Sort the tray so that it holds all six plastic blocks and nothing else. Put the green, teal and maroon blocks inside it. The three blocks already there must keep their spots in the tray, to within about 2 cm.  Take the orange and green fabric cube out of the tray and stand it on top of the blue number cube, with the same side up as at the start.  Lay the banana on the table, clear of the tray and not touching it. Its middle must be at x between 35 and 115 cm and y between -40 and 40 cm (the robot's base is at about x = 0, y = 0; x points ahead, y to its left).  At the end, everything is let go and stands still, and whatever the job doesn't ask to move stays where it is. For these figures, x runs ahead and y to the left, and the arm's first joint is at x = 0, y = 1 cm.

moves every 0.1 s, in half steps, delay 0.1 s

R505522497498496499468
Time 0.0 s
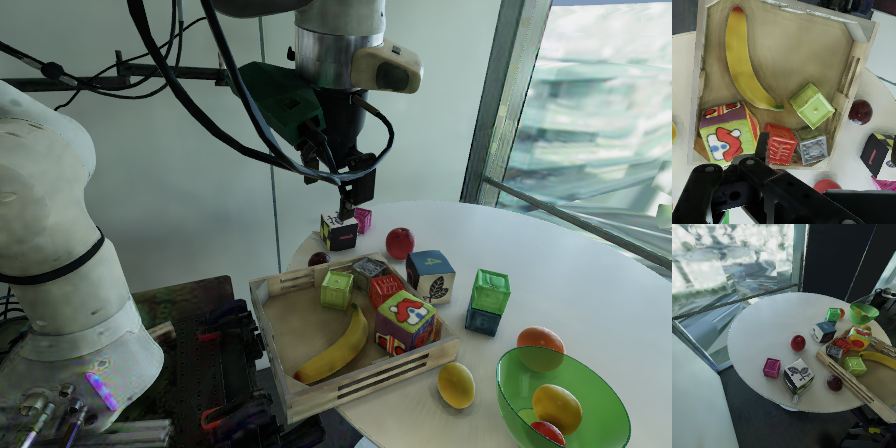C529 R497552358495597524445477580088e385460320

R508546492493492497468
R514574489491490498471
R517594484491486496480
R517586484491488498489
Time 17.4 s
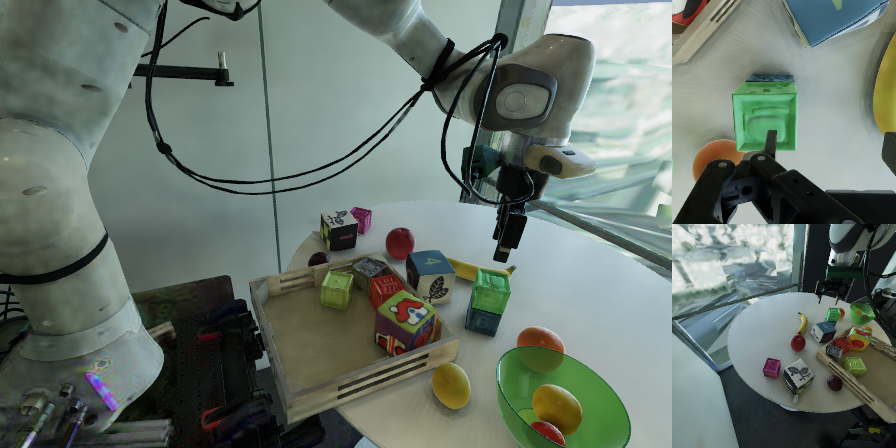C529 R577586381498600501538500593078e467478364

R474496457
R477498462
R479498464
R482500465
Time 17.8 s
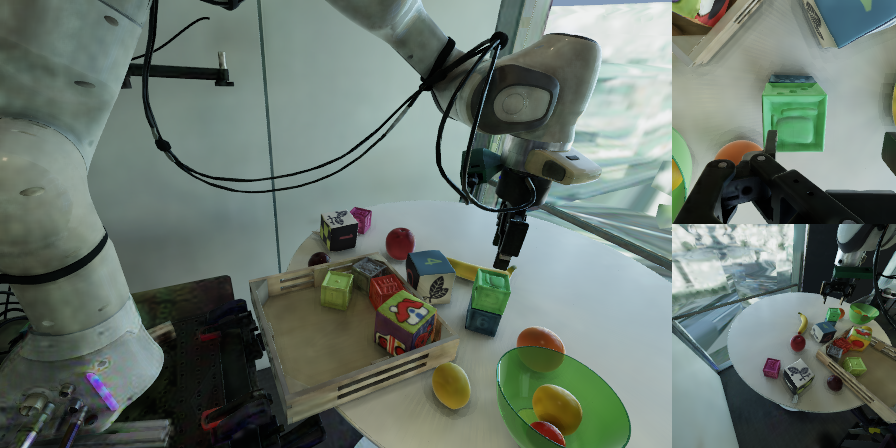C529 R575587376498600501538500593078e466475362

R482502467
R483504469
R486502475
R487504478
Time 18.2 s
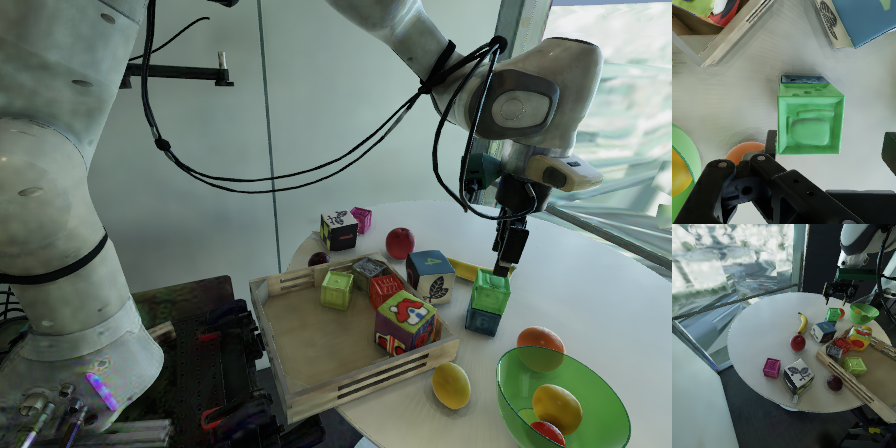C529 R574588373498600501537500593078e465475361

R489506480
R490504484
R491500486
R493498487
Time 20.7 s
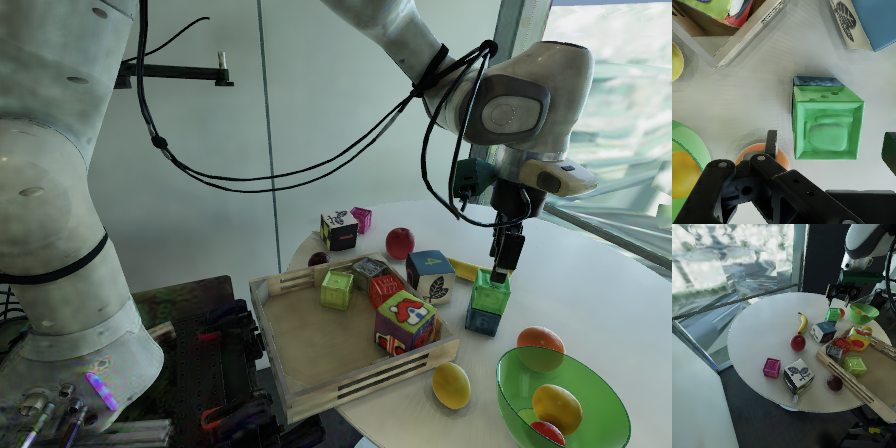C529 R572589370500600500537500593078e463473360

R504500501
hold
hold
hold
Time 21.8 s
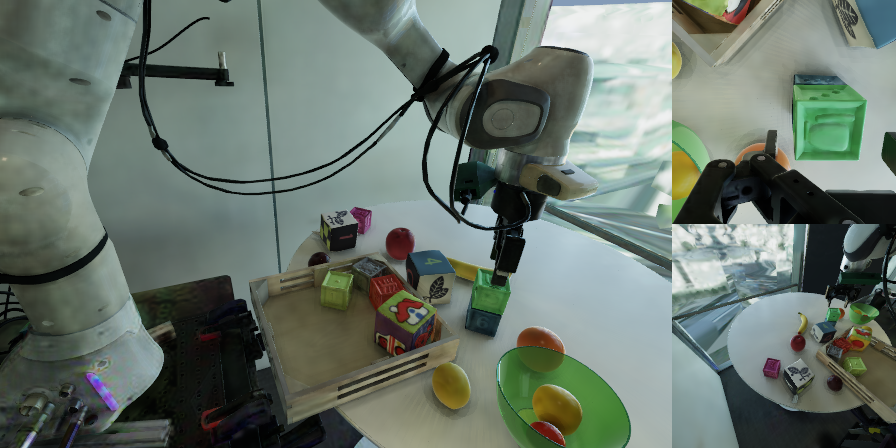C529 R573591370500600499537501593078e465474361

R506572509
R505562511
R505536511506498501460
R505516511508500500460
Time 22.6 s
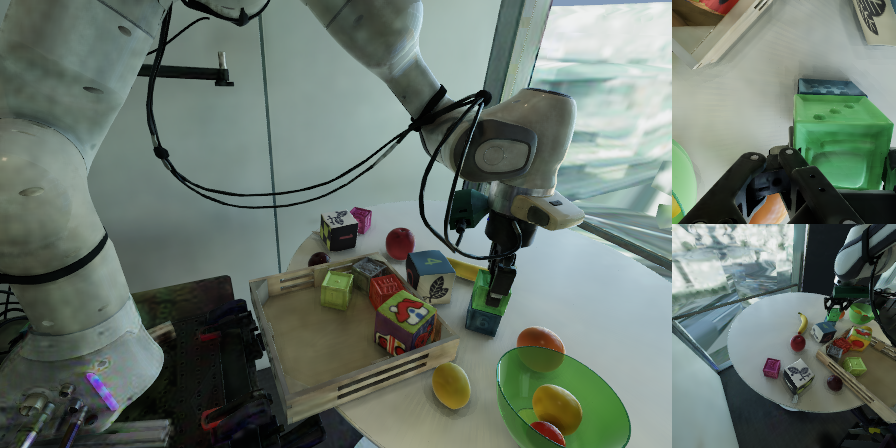C529 R574603370500600496537504593048e469479363

R498490509508498500460
R498478509506496501460
R497458507
R495438505
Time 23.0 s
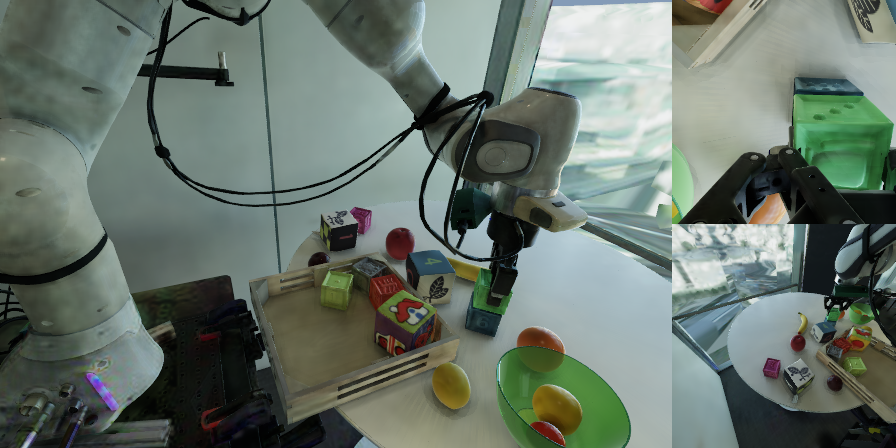C529 R574602370500600498537501593048e469479363

R491426504
R486422501
R485440495
R483462490
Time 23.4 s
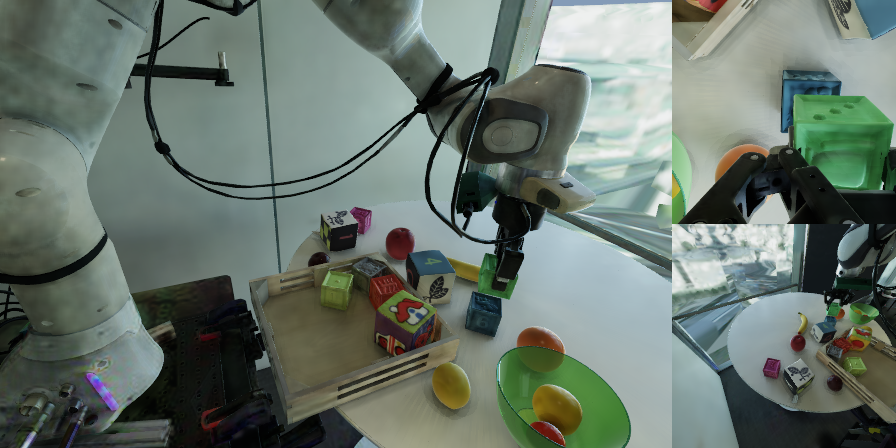C529 R576594372501600501537499593048e467477362

R483480488
R484492485495498503490
R484494485495498503490
R484494485495498503490
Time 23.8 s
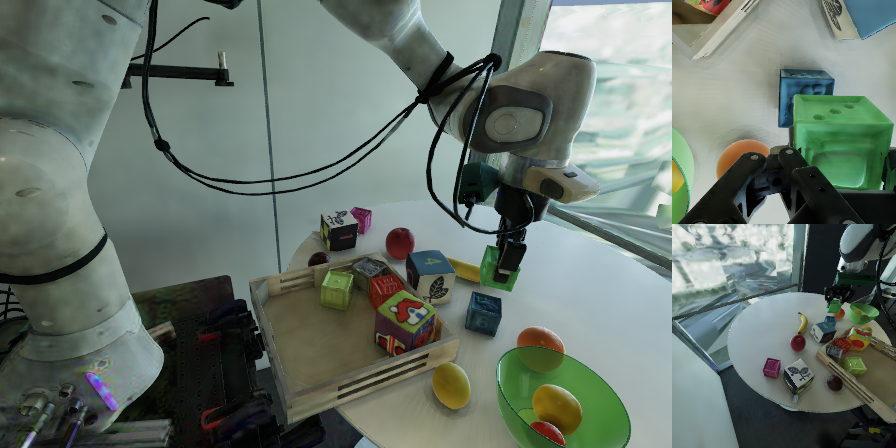C529 R575591372501600502537498593048e466475361

R485494487
R488492493
R489492496
R492494500
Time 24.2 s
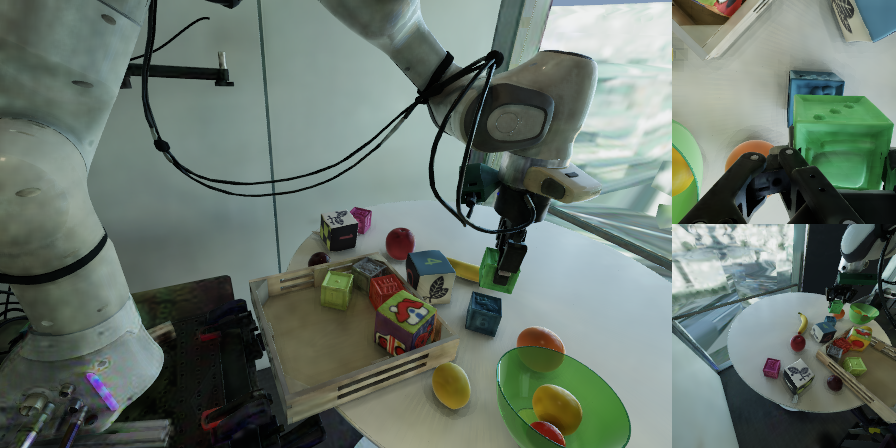C529 R574591370500600500536500593048e466475361

R494496501
hold
hold
hold
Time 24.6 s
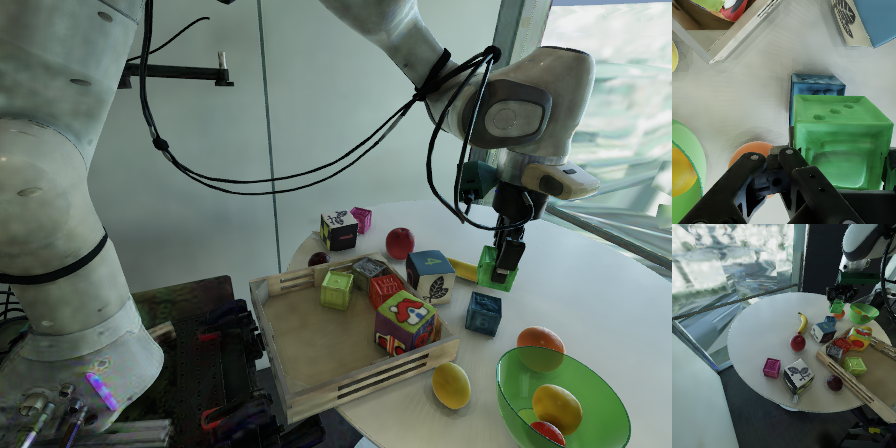C529 R573590371500600500536501593048e465474360

R504502501
R504502501
R504502501
R504502501
R504502501
R504502501
R504502501
R504502501
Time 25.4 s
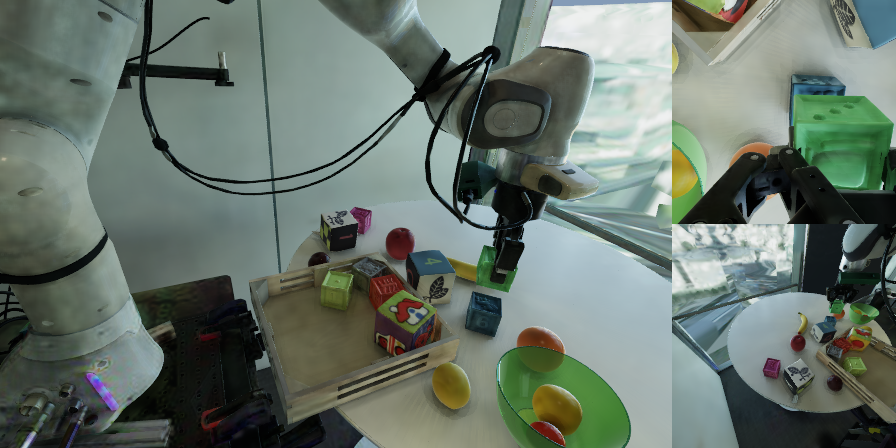C529 R573590371500600500536501593048e464474361

R504502501
R504502501
R504502501
R481496498500508500490
R458490495500518500490
R430484492500522500490
R406476491502522500490
R393472490502520500490
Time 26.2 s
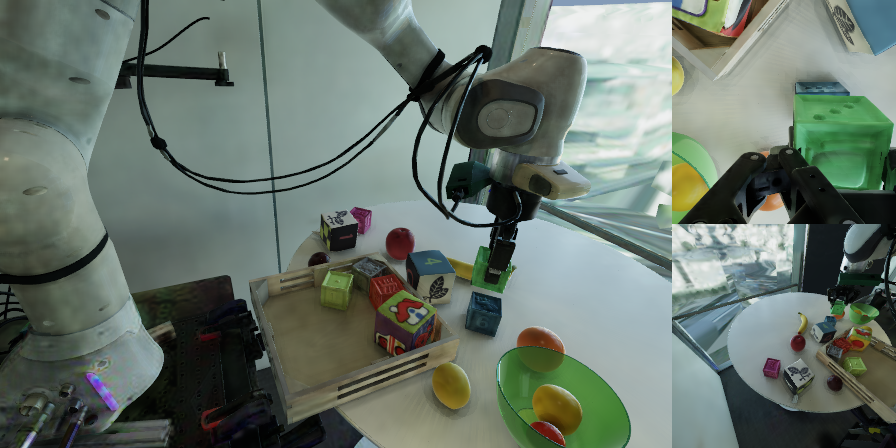C529 R569590370499600498544502590048e462472360

R385470490504520499490
R380472489503518497490
R378474487503518497490
R401480490503514497490
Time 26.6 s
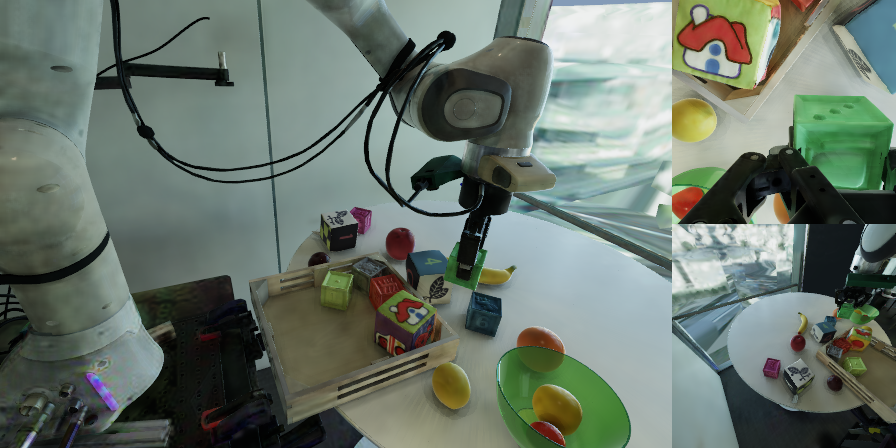C529 R556588369499600498552503585048e453465357

R402482492506514499490
R400482493506516499490
R393484490504518499490
R387484489503520497490
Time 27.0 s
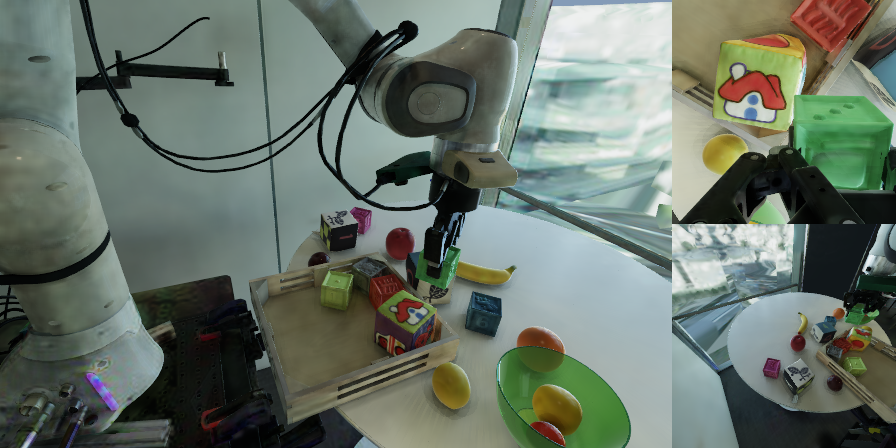C529 R544586367498600498559503581048e443459352

R383484492505520497490
R390486493505520497490
R390488493505520497490
R390492493505522497490
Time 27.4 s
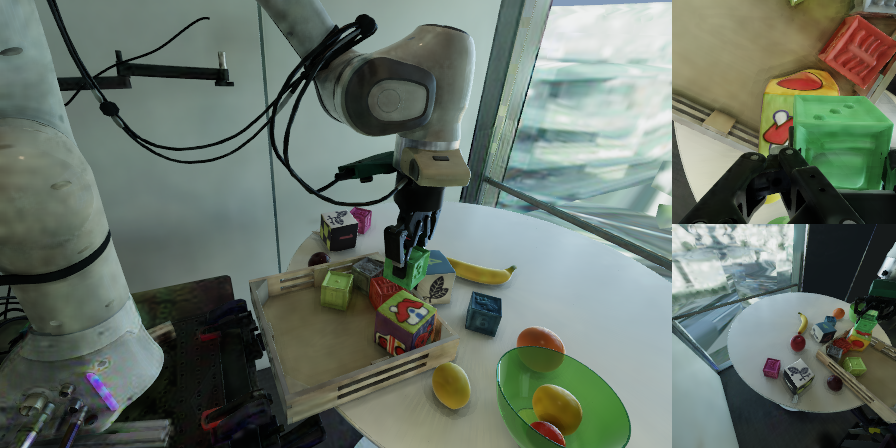C529 R529585365498600497567503574048e433455344

R405494496505518497490
R405502497505520497490
R405510496505522497490
R423510495505518495490
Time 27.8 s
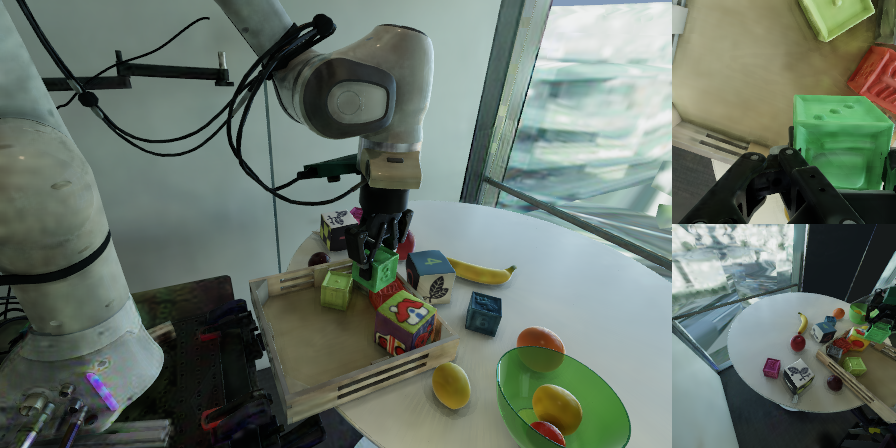C529 R516586364498600498574503567048e424453337

R426522492505522495490
R430532490505524495490
R434548489503528497490
R440558487501530498490
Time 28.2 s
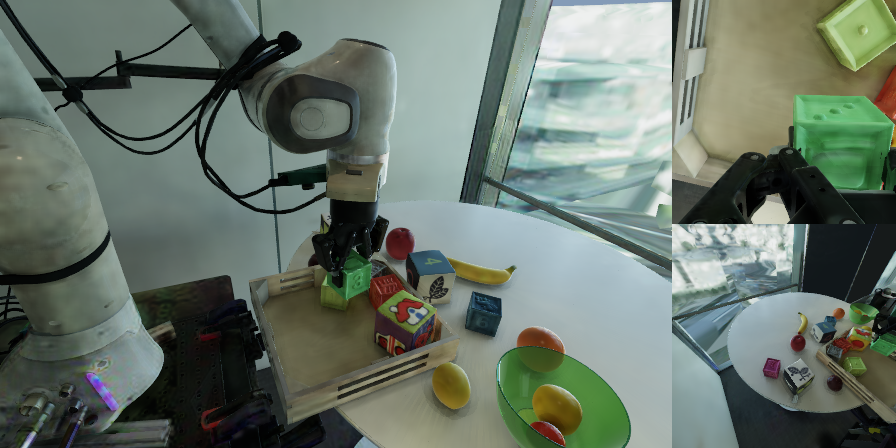C529 R505591364498600499581502558048e419452333

R454562488501530498490
R469564489501530498490
R481564490500528498490
R489562490500526498490
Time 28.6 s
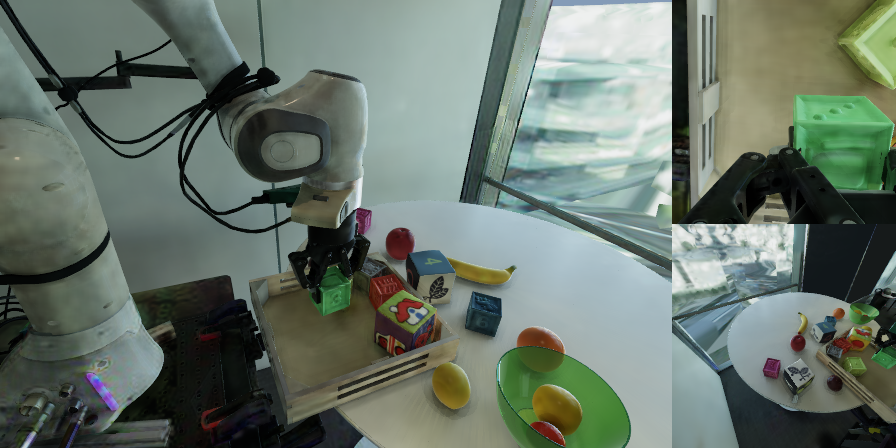C529 R498600364499600500589501546048e420452334

R496546493500520500490
R499540494500514500490
R501536498502508500490
R502530500502506500490
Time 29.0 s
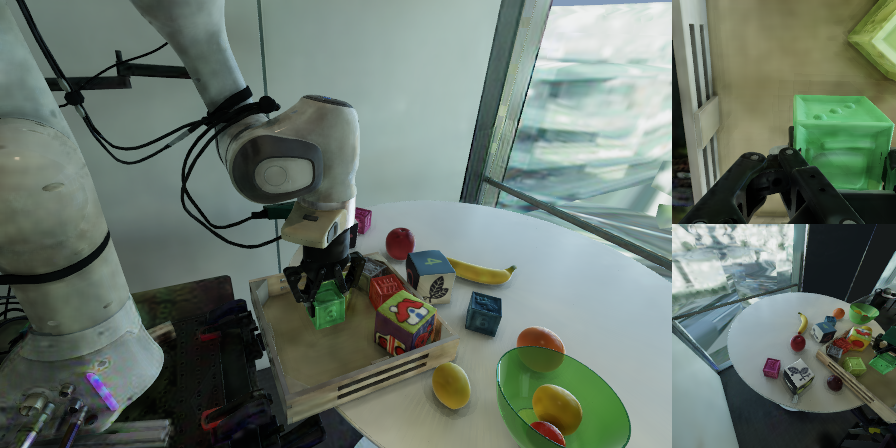C529 R497607363500600499592501539048e426453339

R502528500
R502526500
R502526500
R502520501
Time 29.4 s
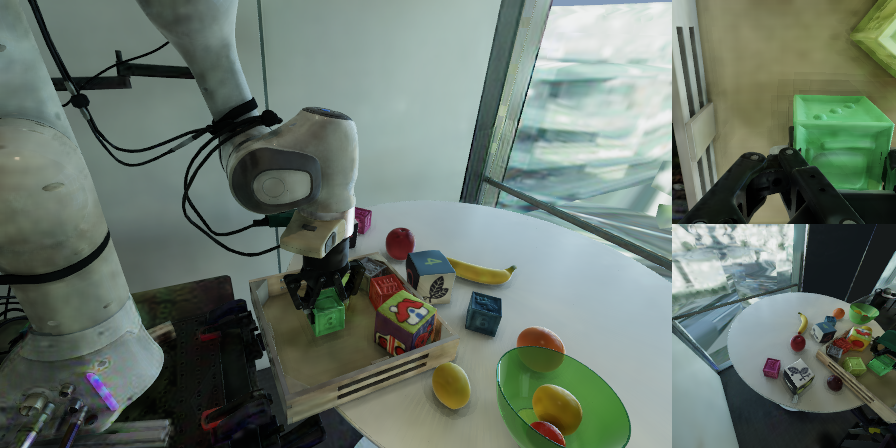C529 R497610362500600499593500537048e430454342

R502520501
R502520501
R504514501
R504510501
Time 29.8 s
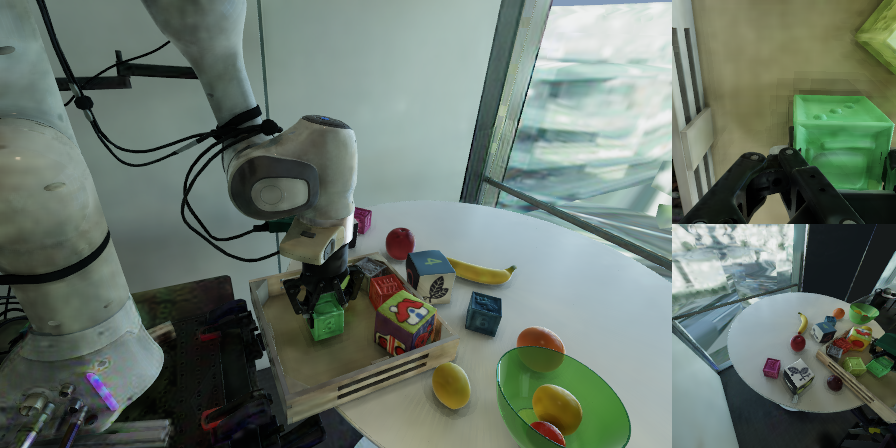C529 R496613362500600499593500536048e433455345

R506506501
R507502503
R507502503
R506502501
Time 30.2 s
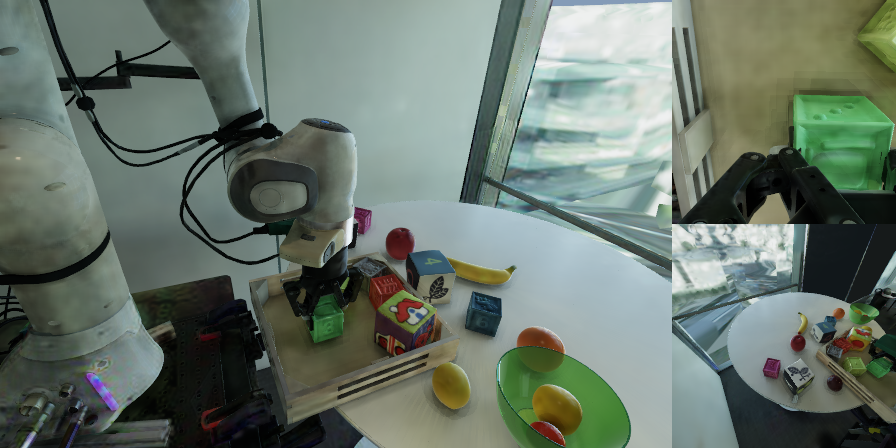C529 R496614362500600499593500537048e434455346

R504502499502498501529
R502500500500500500529
R501500498500500500529
R500500498500500500522
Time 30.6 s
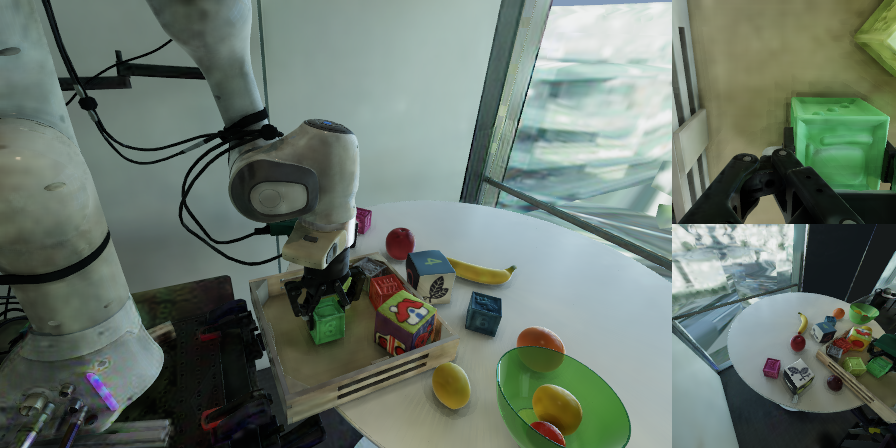C529 R497614363500600500593500537060e434455346

R500500498500500500514
R500500498500500500505
hold
hold
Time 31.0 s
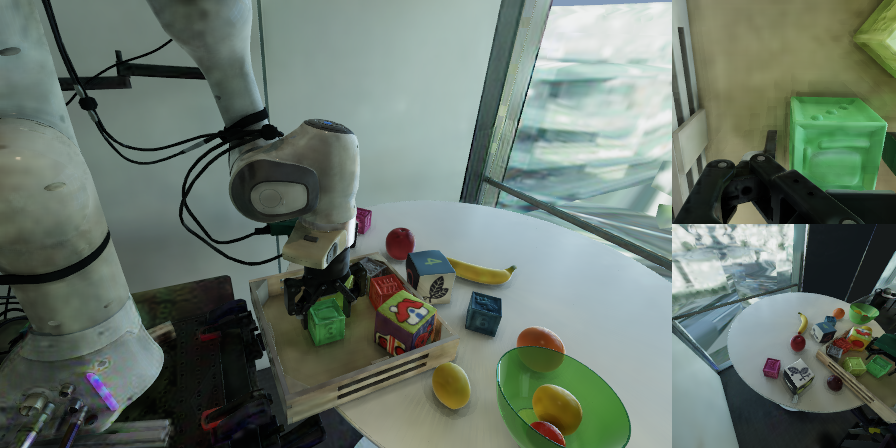C529 R497614363500600500593500537078e434455346

R495480497
R491460496
R497422497
R501386496500500502500
R537372502502494500500
R571372504502488500500
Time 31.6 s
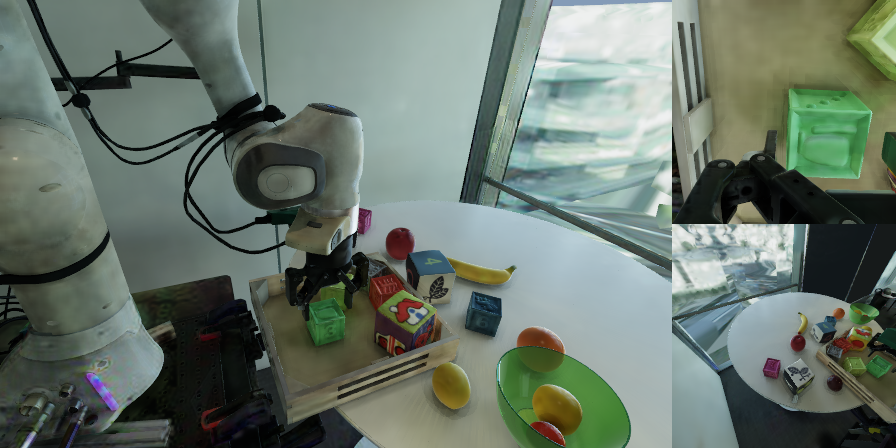C529 R498606363499600499592501540078e428454341

R589408504500484500500
R595448501498482500500
R595482501497484503500
R570502500497488505500
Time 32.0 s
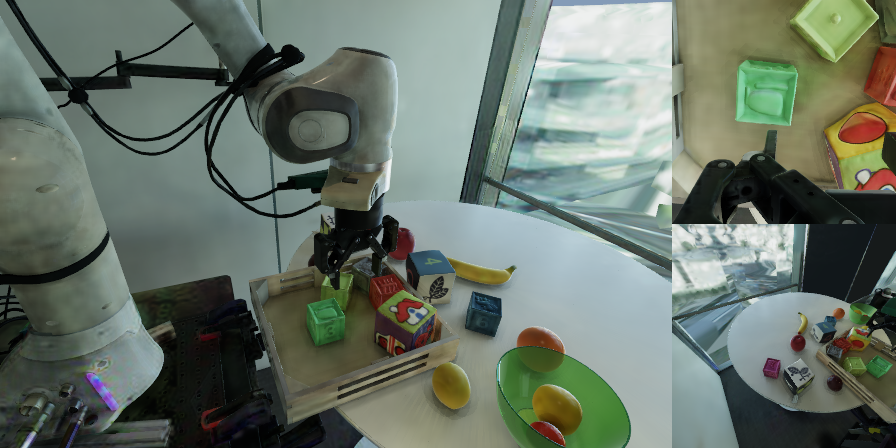C529 R511591365502600501588497546078e422453336

R573514506496486507500
R578516509496484507500
R580514510497484507500
R589514510497484505500
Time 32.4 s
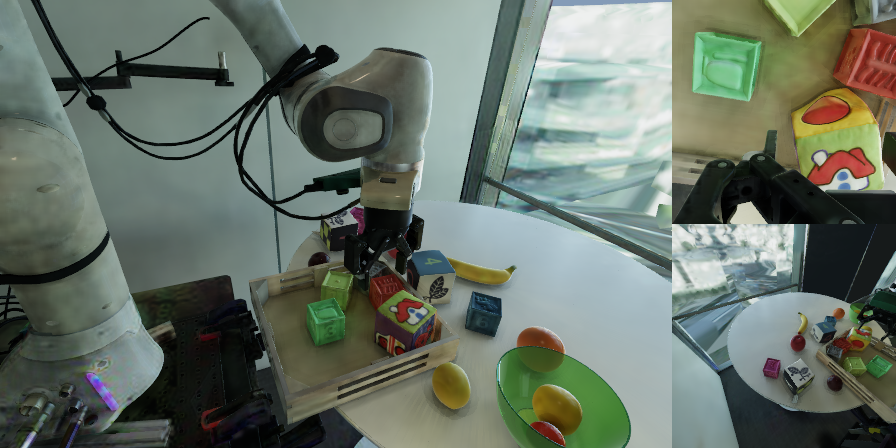C529 R522592365502600501585498553078e431454342

R593514511497482505500
R582512510497484505500
R584512509497482507500
R588512508497480507500
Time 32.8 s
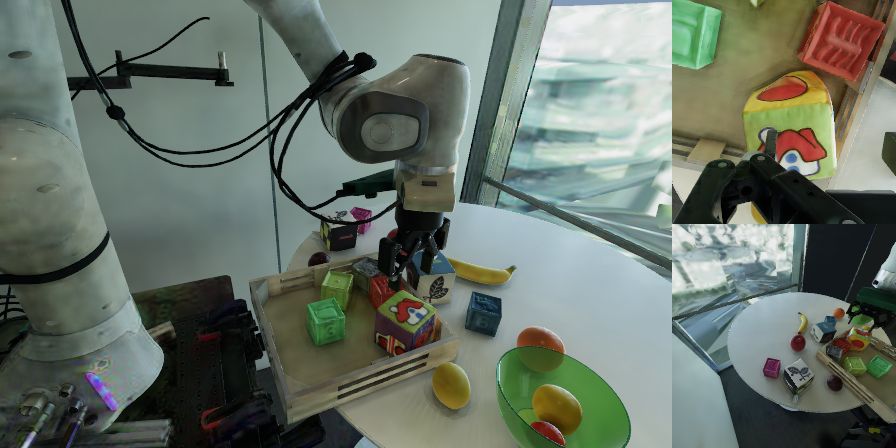C529 R535593367502600501580498560078e440457349

R573508504497484505500
R577508503499482504500
R579510506499480504500
R584508509499478506500
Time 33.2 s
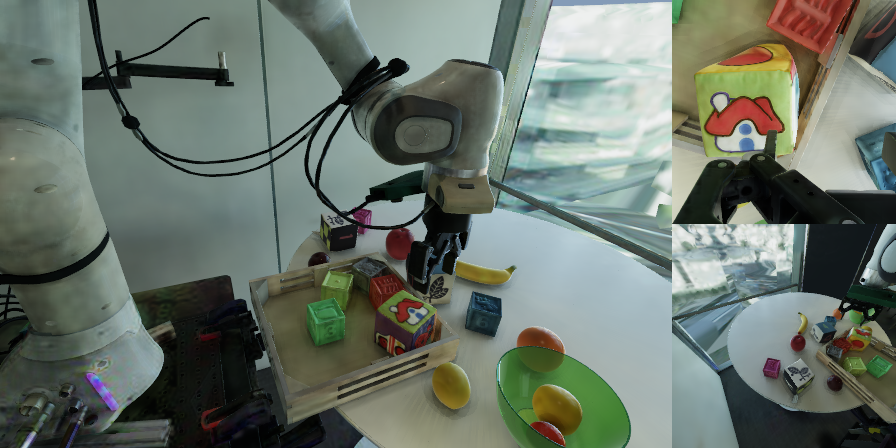C529 R546595367502600500574499567078e449462354

R589510510499476504500
R585512511499474504500
R580514510499474504500
R570516510499474506500
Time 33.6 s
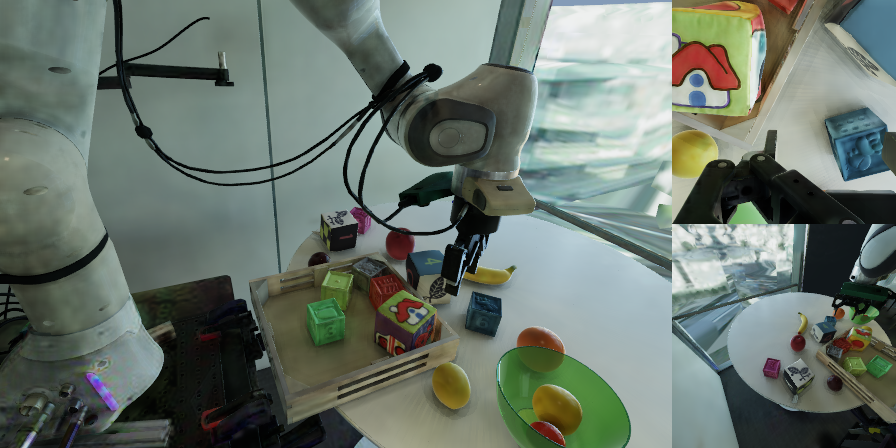C529 R558596368502600500565499576078e457467357

R564516510501476506500
R545512508501482504500
R539512507501484504500
R530510507501484504500
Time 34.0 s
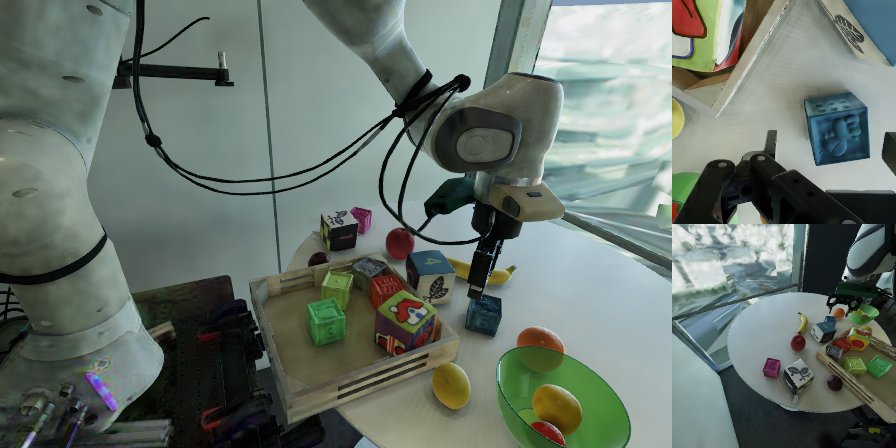C529 R567598369502600499556500583078e463472359

R527508508501484504500
R522508507501484504500
R518508506501484504500
R514510505501484504500
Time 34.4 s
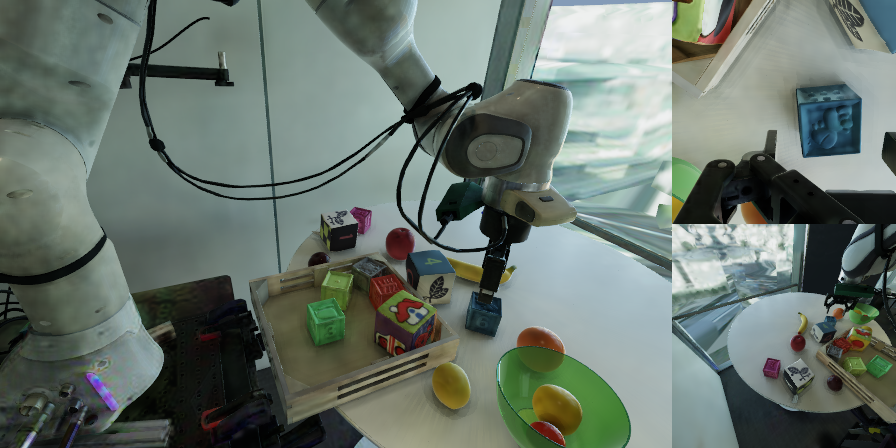C529 R571600370502600499549500587078e467475360

R510506506501488504500
R507508504501492504500
R505510505501494504500
R503506503501496504500
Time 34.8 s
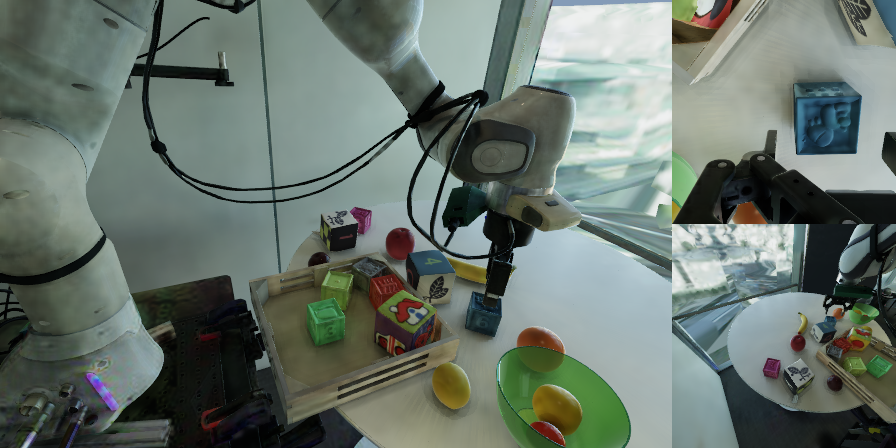C529 R573602370501600499543500590078e468477360

R501502504
R501498504
R499496504
R499494504
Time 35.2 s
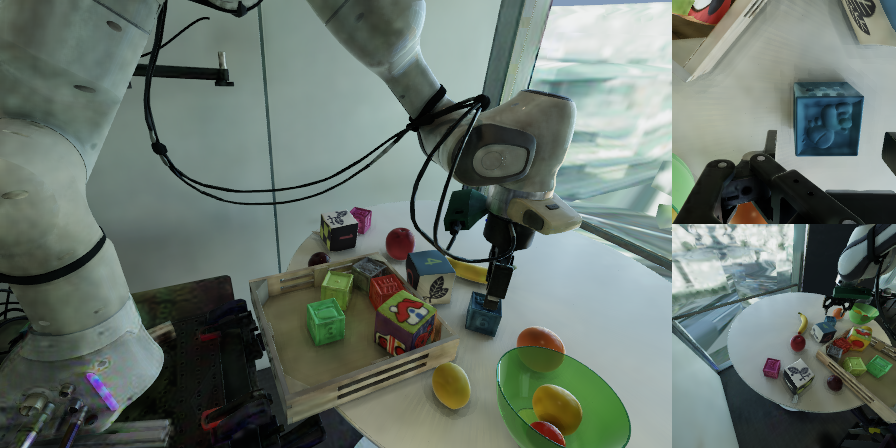C529 R573603370501600499542500591078e469478360

R499496502
hold
hold
hold
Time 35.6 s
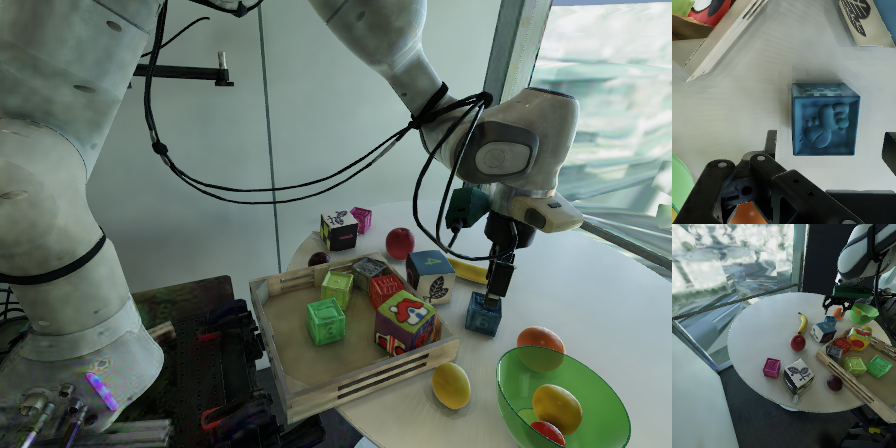C529 R573603370500600500542500591078e469478360

hold
hold
R502520501
R505540503500498500500
R507560503
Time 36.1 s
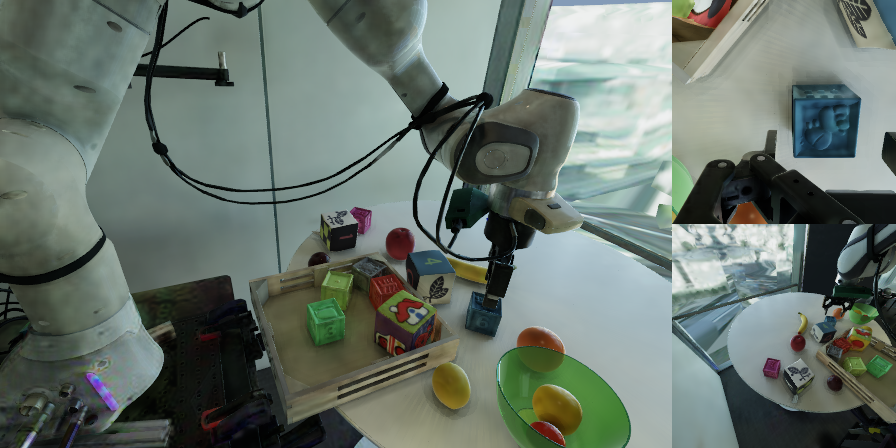C529 R573604370499600500542500591078e470479360

R508574500
R512568499
R512558499
R512534499499500496460
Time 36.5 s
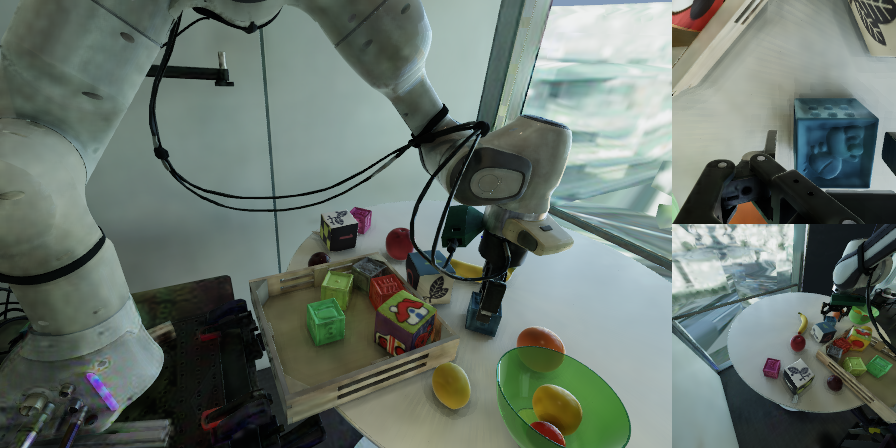C529 R572613371497600500541501591078e473483361

R513516501499500494460
R513502501501500494460
R511496502501500494460
R508496500501500496460
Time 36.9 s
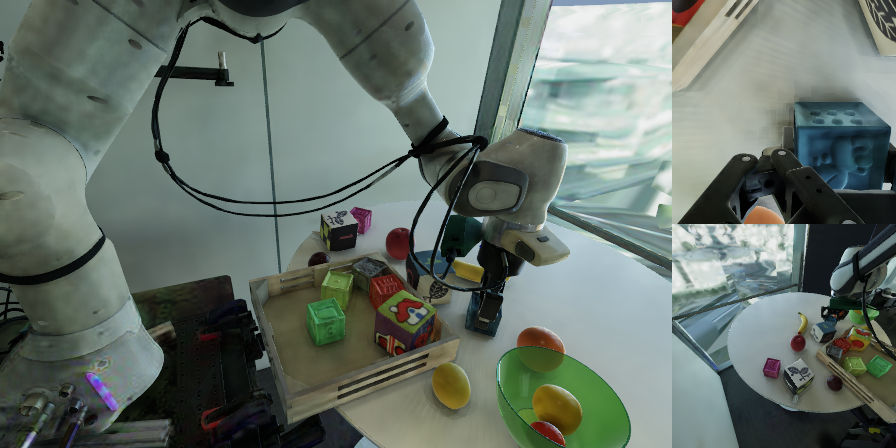C529 R573617371498600500541501591053e475485362

R506498501501500496460
R504484499499500496460
R502470500500498498460
R498440499
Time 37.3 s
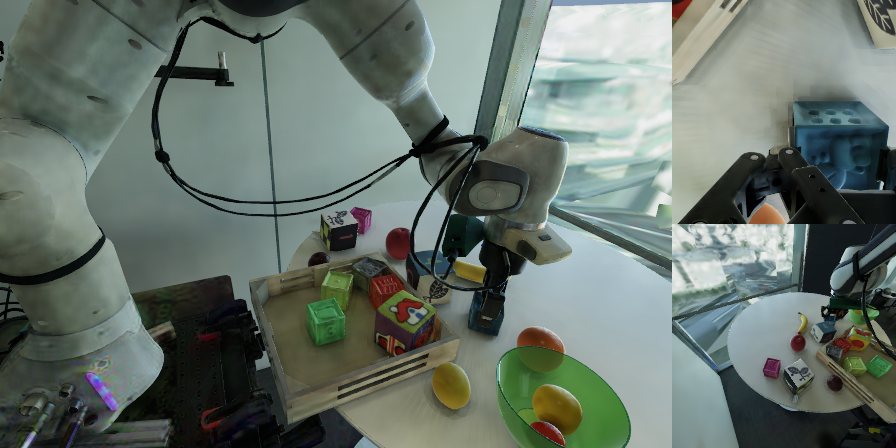C529 R574616371499600500541500591048e475485361

R498412499
R491398496
R486394493
R483422490
